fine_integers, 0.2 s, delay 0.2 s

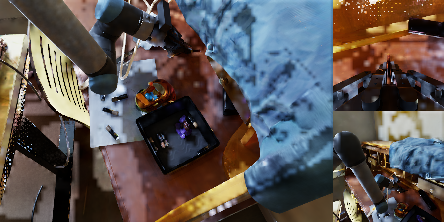R 686 160 30, 78 0 -63, 0 -100 0, 7. Camera 574 -409 704, 4 46 -89, 100 -8 0
68599,16029,3008,28311,46,13587,689

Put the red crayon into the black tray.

65539,7523,8135,28799,15,12623,0
